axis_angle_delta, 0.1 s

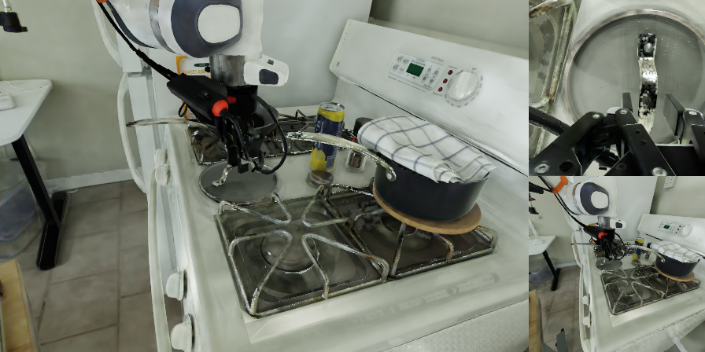R 529 84 48, 3 0 -100, 0 100 0, 35. Camera 229 -367 366, 54 65 -54, 79 -61 5

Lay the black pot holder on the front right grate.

position: -0.1 0.0 1.0; rotation: -0.27 -0.30 0.92 1.0; gripper: 4.0
